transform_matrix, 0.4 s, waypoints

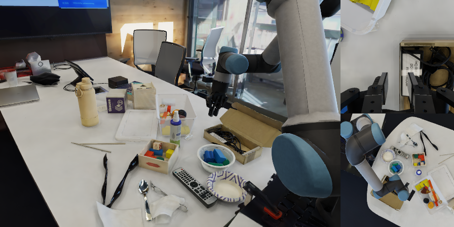R 588 -250 155, 1 18 -98, -15 -97 -18, 25. Camera 34 550 618, 65 -61 -45, -67 -74 3
matrix: 0.989 -0.146 0.011 0.588 -0.146 -0.973 0.181 -0.250 -0.016 -0.181 -0.983 0.155; gripper: 0.025

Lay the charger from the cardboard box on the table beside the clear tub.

matrix: 0.989 -0.142 0.029 0.479 -0.145 -0.954 0.262 -0.272 -0.010 -0.264 -0.965 0.119
